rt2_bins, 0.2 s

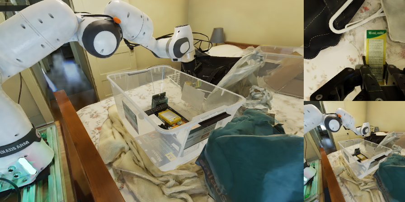R 855 53 154, 28 -6 -96, -33 -94 -4, 21. Camera 195 -553 544, 44 74 -50, 85 -53 -4

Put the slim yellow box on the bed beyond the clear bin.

0 127 128 122 128 128 128 255
